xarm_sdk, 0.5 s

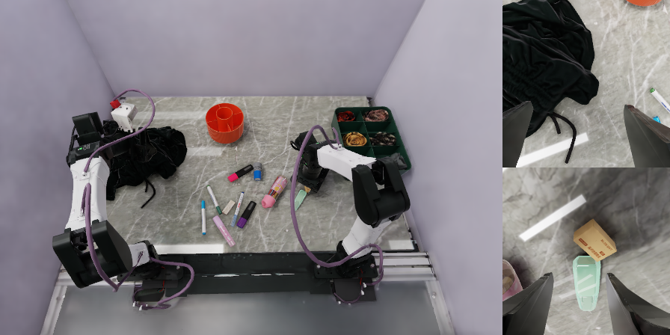R 275 -202 32, 15 -9 -98, -53 -85 -1, 52. L 332 335 218, 73 -33 -60, -32 -94 12, 86. Camera -175 11 956, 50 -2 -86, -1 -100 2
right.set_servo_cartesian([275.2, -201.9, 32.1, -179.7, -10.0, -32.0])
right.set_gripper_position(509)
left.set_servo_cartesian([332.0, 334.6, 217.8, 168.5, -52.5, -9.9])
left.set_gripper_position(850)

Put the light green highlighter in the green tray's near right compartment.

right.set_servo_cartesian([269.3, -205.7, 16.4, -180.2, -9.2, -32.1])
right.set_gripper_position(517)
left.set_servo_cartesian([331.7, 334.5, 217.0, 168.4, -52.4, -9.8])
